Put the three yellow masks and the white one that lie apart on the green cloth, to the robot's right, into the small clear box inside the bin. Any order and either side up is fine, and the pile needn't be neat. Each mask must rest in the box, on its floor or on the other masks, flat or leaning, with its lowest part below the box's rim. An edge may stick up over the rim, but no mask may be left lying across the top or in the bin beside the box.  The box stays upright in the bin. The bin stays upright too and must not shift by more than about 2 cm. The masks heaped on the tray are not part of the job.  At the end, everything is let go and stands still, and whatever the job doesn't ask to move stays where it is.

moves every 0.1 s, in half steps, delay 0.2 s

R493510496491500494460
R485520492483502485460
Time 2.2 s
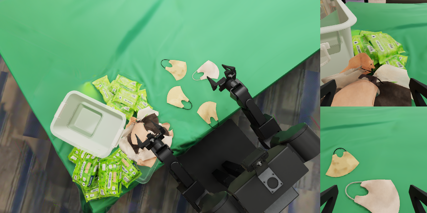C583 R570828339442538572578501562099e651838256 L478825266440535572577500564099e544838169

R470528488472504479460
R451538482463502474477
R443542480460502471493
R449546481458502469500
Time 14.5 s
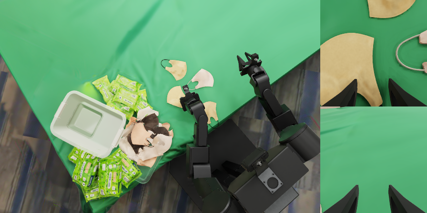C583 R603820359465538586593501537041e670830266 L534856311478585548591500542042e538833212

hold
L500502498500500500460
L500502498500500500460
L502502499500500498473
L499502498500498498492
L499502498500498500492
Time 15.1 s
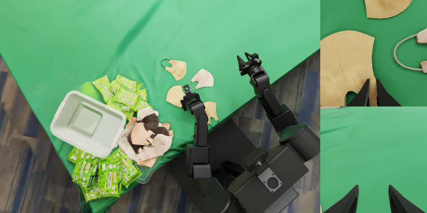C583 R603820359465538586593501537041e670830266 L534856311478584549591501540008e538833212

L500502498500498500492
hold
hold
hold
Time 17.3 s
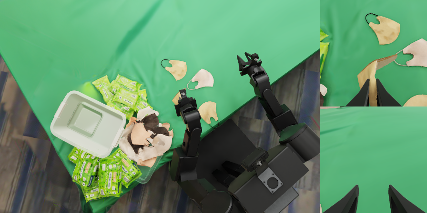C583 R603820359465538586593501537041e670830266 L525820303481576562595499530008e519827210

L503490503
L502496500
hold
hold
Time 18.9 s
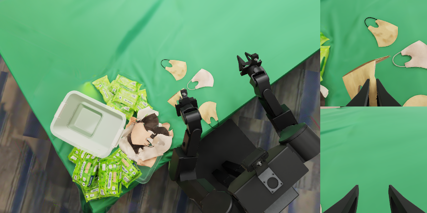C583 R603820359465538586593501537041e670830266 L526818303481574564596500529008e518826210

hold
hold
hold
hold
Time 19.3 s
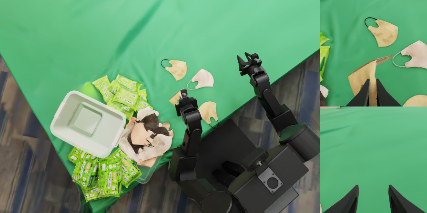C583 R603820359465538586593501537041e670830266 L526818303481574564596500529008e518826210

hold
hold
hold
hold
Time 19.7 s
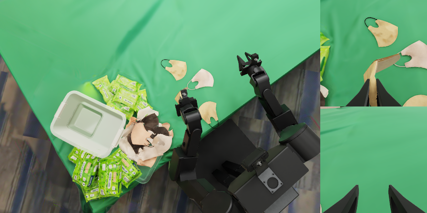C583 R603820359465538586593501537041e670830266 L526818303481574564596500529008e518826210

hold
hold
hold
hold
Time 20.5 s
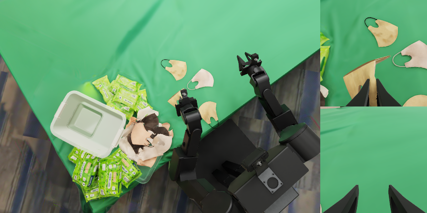C583 R603820359465538586593501537041e670830266 L526818303481574564596500529008e518826210

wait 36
L488492497500498500492
L479486495500496500492
L448464487504492501492
L423448479506488501492
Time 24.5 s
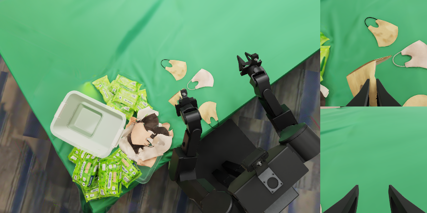C583 R603820359465538586593501537041e670830266 L525817303480575564596501529008e516825210

L394428471507482504492
L384418469508480502492e357400477
L370410466506480510492e352380467
L371410464504482516492
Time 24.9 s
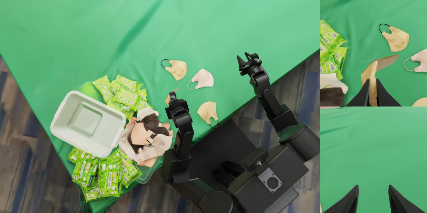C583 R603820359465538586593501537041e670830266 L507806298476573564592495539008e503816207

L386422468505482505492
L388428468506482501492
L362432466505478505492
L352448467502476500492e449426448
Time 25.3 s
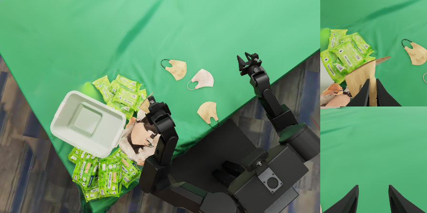C583 R603820359465538586593501537041e670830266 L484789291465569563587500549008e483798199

L351474469497476497492e454426452
L339480466493476502492
L347500470493478494492
L346506472494476492492
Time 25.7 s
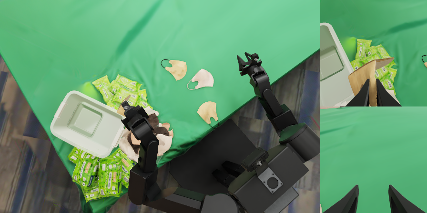C583 R603820359465538586593501537041e670830266 L457780285457568559581501558008e474785191

L341504469494474492492e479446486
L341504467494474490492e479442495
L339506460491474494492
L344514465492476490492
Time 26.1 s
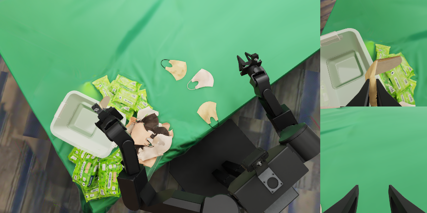C583 R603820359465538586593501537041e670830266 L429778281452571552574501568008e470776189

L350530467492478492492
L355542468492478492492
L402596480489482493492
L437634486486486499492
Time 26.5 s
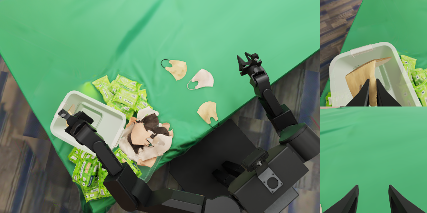C583 R603820359465538586593501537041e670830266 L402778276447572545566503575008e468768191

L473664491481494501492
L492674492481496501492
L501666496483500504492
L501658496484500504492
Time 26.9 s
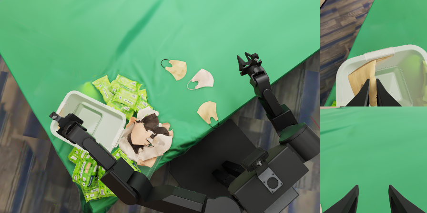C583 R603820359465538586593501537041e670830266 L390797274441571537561509579008e469768197

L503640497490498500492
L508628492491496496492
L507596489491496496492
L507574489493498496492
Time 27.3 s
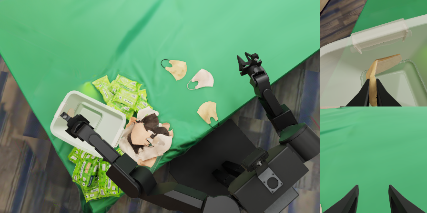C583 R603820359465538586593501537041e670830266 L388823274437570534560516578008e472775203

L506546493495498497492
L508530494495498497492
L516524502496500493492
L522522510497500487492
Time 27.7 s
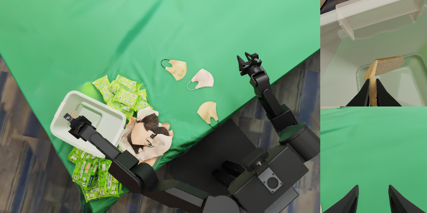C583 R603820359465538586593501537041e670830266 L388830273437571532560517579008e473776206

L536522519499500479492
L550526529501498471492
L551526535505500472492
L552528538508500475492
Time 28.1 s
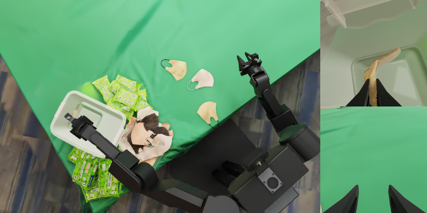C583 R603820359465538586593501537041e670830266 L393833274447579530560511579008e474777207

L550534531508500477492e513526514
L547538528509502480492
L549550525509502482492
L550556523507502481492
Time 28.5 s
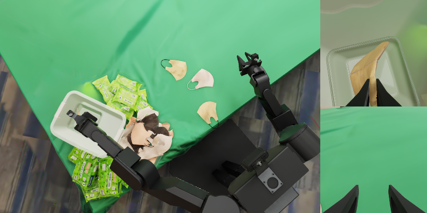C583 R603820359465538586593501537041e670830266 L400835280458583535561497580008e475779209

L541550516506502485492
L534542513503500488492
L522536501500498492492
L516526502
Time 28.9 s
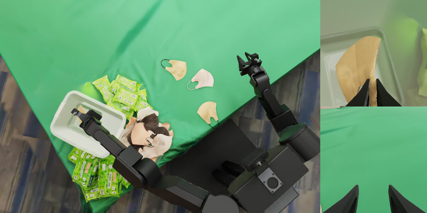C583 R603820359465538586593501537041e670830266 L406840283465584540561488578008e476782209

L515522506
L515520506
L514520503
L514518503
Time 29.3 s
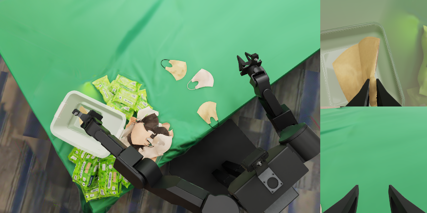C583 R603820359465538586593501537041e670830266 L407841283465585540561488578008e477783210

L512518501
L506514500
L502508499
hold
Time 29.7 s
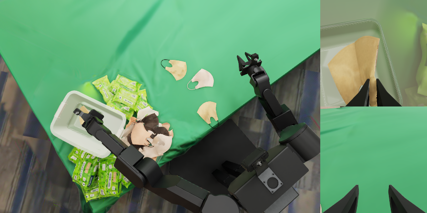C583 R603820359465538586593501537041e670830266 L408843284466585540561487578008e477783210

hold
hold
L498494500500502500534
L495490497500502500534
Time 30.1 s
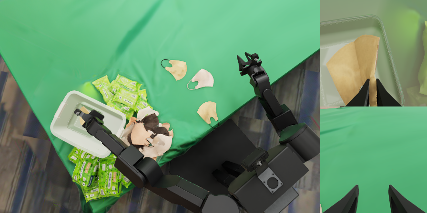C583 R603820359465538586593501537041e670830266 L408844283467586540560487579008e477783210

L495476488499498504526
L494466482499494506506
L498424475500496515500
L498394460498492518500
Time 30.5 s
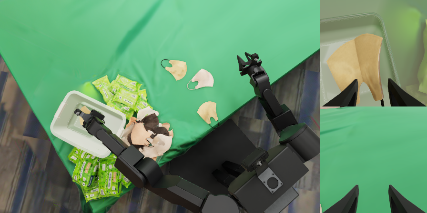C583 R603820359465538586593501537041e670830266 L409842282466586538559488580040e477785207

L498352468501496529500
L504330484506500532500
L533330506509510531500
L551342509509514531500
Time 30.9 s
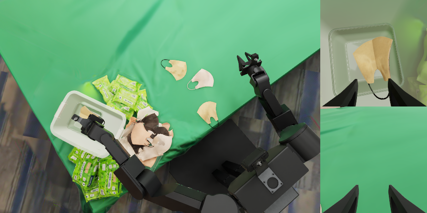C583 R603820359465538586593501537041e670830266 L409821274454582533553496585040e475787195

L595398532508532525500e502514466
L632454549506546518500e513530472
L648496558504550509500
L651498563504552507500
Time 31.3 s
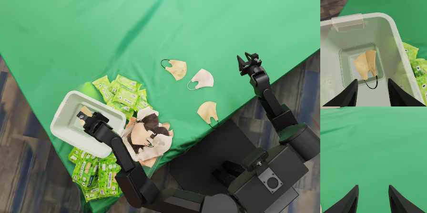C583 R603820359465538586593501537041e670830266 L424800279449573545566500575040e475787189

L651498564504552507500
L657510566503554505500
L657522566501552502500
L651528564500550500500
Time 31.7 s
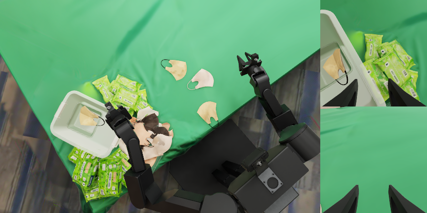C583 R603820359465538586593501537041e670830266 L452802291467572561588501547040e478793189

L647538564498552500500
L644546561496552501500
L640554558494550500500
L635558561492548500500
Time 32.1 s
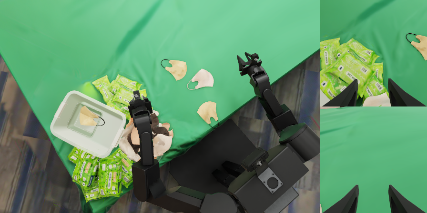C583 R603820359465538586593501537041e670830266 L481809304490572569599501513040e481797196

L627560561490546500500
L621556561491546502500
L618552563491544504500e536504587
L618556563491544504500e543500593
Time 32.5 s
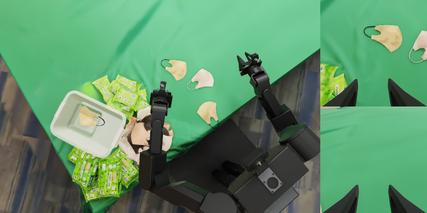C583 R603820359465538586593501537041e670830266 L509820315515575564597501476040e487799210

L614566562491538504500
L599572556488532507500
L581578547487526509500
L570578542489520512500
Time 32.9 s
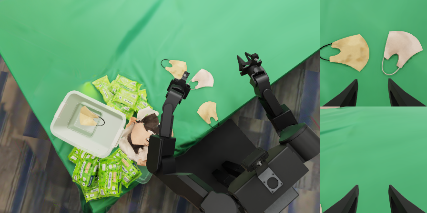C583 R603820359465538586593501537041e670830266 L534832327533579553586499448040e496799227

L543560527489510510500
L521542516492504506500
L500518508499502506500
L489508503499500506500
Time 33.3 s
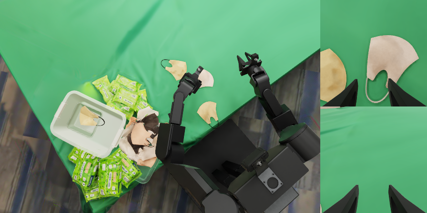C583 R603820359465538586593501537041e670830266 L547843333535582545580499440040e504798238

L493500502
L493498502
L493500502
L493500502
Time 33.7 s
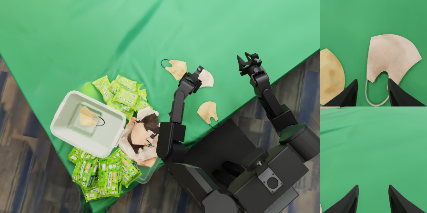C583 R603820359465538586593501537041e670830266 L546844333534583544580499440040e505798239

L493500502
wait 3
L501506504
L504514509500500502500
L514530520497500503500
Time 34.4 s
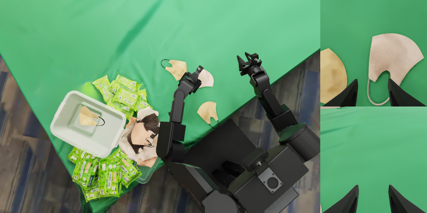C583 R603820359465538586593501537041e670830266 L545845334533583544580501440040e505797240

L524542529495500503500
L521548524493500502500
L509550515495498503500
L495540505
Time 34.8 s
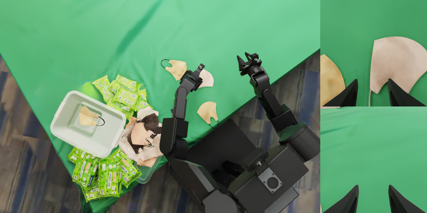C583 R603820359465538586593501537041e670830266 L549851338532584543579501439040e509796244

L494530499
L500516498
L506508500
L507508498
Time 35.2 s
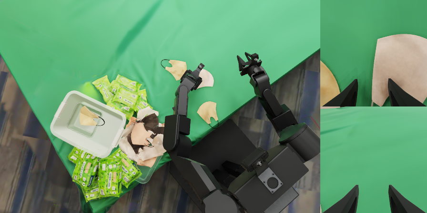C583 R603820359465538586593501537041e670830266 L548856339530585543580502440040e512796247

L507506498
L509506498
L509506498
L507504498
L506504500
L505504497
L504502499
L505502497
L505502497
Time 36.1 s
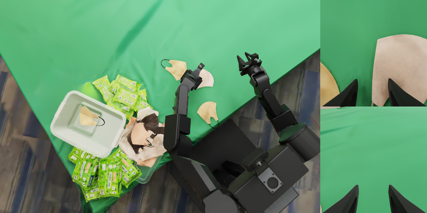C583 R603820359465538586593501537041e670830266 L548857339530585543580502440040e513795248

L505502497
L505502497
L505502497
L504502499
L504502499
L504502499
L504502499
L504502499498502500460
L504502499498502500460
L491502502500496500474
L480504499500496500492
L484502498500498500492
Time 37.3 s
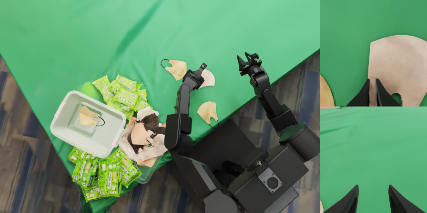C583 R603820359465538586593501537041e670830266 L551856340531585542579501438008e514795248

L486502499500498500492
L486502499
L485502500
L486502499
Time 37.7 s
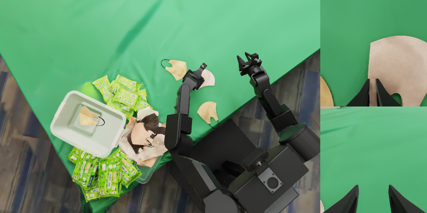C583 R603820359465538586593501537041e670830266 L551856340532585542579501438008e514795248

L486502499
L486486497
L485472494500496500492
L485436492507494498492
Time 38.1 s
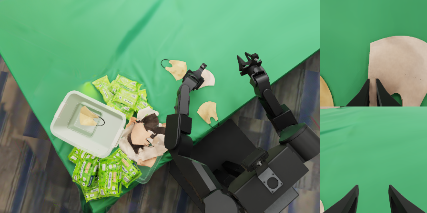C583 R603820359465538586593501537041e670830266 L550856339531585541579501439008e512796246

L500402492512496493492
L516364492522498487492
L517344490526496488492
L515350483526496488492
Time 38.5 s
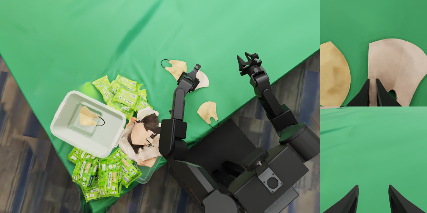C583 R603820359465538586593501537041e670830266 L542845335528585545585500447008e505797240

L513360481523498489492
L520396486518502492492
L520422493516504494492
L521454497509504496492
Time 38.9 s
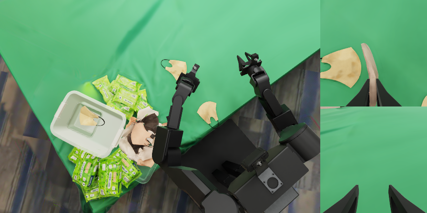C583 R603820359465538586593501537041e670830266 L540823332529578556588501452008e499798233

L518468500507504498492
L520478503506504500492
L520478503507504498492
L520478503507504498492
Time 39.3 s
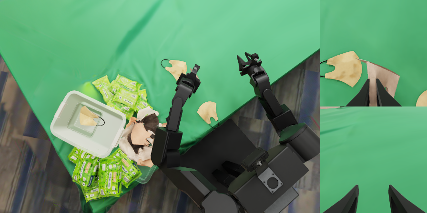C583 R603820359465538586593501537041e670830266 L540821331530577557588501452008e498798231

L520478503506504500492
L516482502
L512488503
L507492504
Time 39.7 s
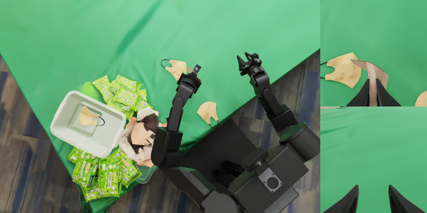C583 R603820359465538586593501537041e670830266 L541819331531576558587501451008e498798231

L503494503
L504496501
L504496501
L504496501
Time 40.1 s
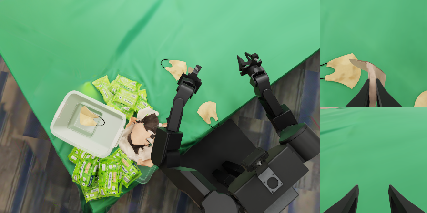C583 R603820359465538586593501537041e670830266 L541818331531575558587501451008e498798231

L503498503
L503498503
hold
hold
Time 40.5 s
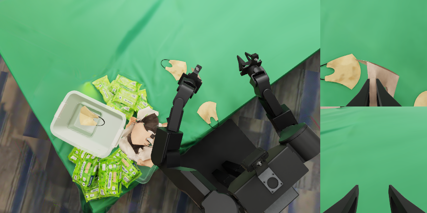C583 R603820359465538586593501537041e670830266 L542818331531575558587501451008e498798232

hold
hold
hold
hold
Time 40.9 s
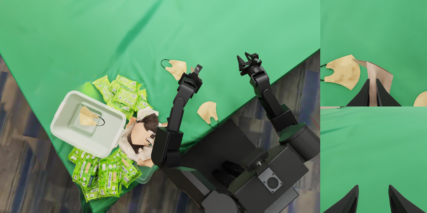C583 R603820359465538586593501537041e670830266 L542818331532575558587501451008e498798232

hold
hold
hold
hold
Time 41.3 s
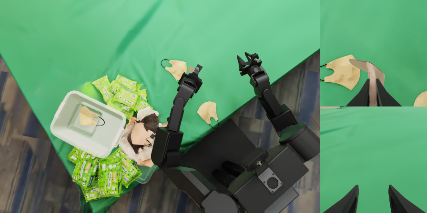C583 R603820359465538586593501537041e670830266 L542818331532575558587501451008e498798232

hold
hold
hold
hold
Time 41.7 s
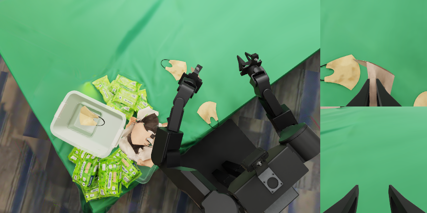C583 R603820359465538586593501537041e670830266 L542818331532575558587501451008e498798232

hold
hold
hold
hold
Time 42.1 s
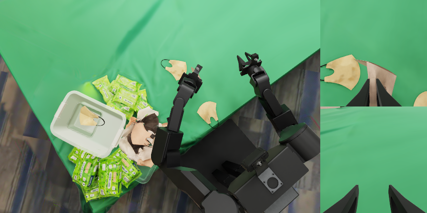C583 R603820359465538586593501537041e670830266 L542818331531575558587501451008e498798232

hold
hold
hold
hold
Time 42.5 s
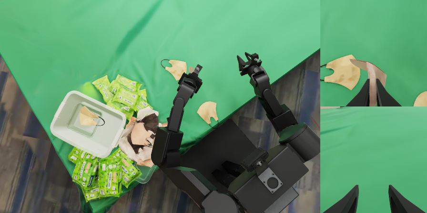C583 R603820359465538586593501537041e670830266 L542818331531575558587501451008e498798232

hold
hold
hold
hold
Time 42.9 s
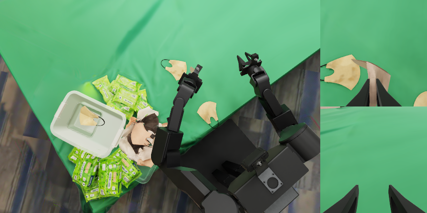C583 R603820359465538586593501537041e670830266 L542818331531575558587501451008e498798232

hold
hold
hold
hold
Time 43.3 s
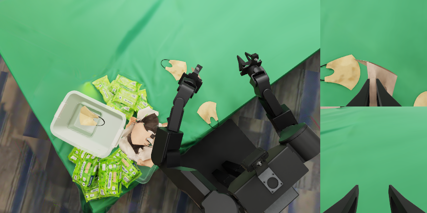C583 R603820359465538586593501537041e670830266 L542818331531575558587501451008e498798232

hold
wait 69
L489494495500496500492
L478488490500492498492
L451470475502482499492
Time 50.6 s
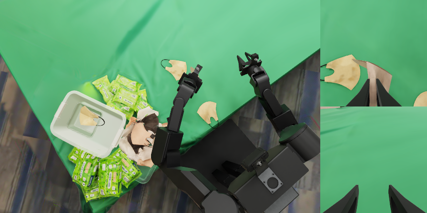C583 R603820359465538586593501537041e670830266 L542818331531575558588501452008e498799231

L423460462502472499492
L396450447506464500492
L385440442506460500492
L384434438508460500492
